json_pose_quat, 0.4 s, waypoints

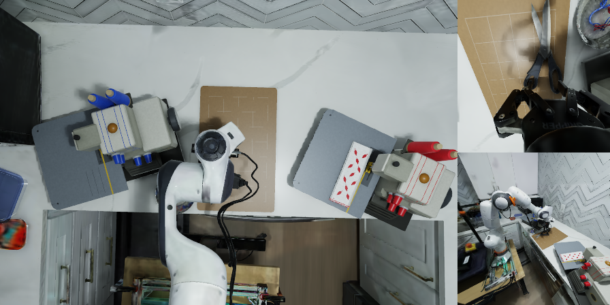R 570 -20 40, -1 0 -100, 4 100 0, 69. Camera 536 -60 1147, 3 0 -100, 7 -100 0
{"arm": {"position": [0.570, -0.020, 0.040], "rotation": [0.004, -0.022, -1.000, 0.001], "gripper": 0.069}}

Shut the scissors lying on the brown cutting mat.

{"arm": {"position": [0.572, -0.019, 0.040], "rotation": [0.000, -0.018, -1.000, -0.002]}}
